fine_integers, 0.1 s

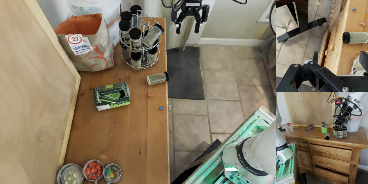R 479 -124 185, -40 38 -84, 48 86 16, 75. Camera 163 399 794, 35 -30 -89, -65 -76 0
47883,-12361,18486,-6046,-25412,-3928,7486

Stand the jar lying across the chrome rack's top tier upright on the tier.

50626,-12023,19292,-8232,-23374,-5312,6807
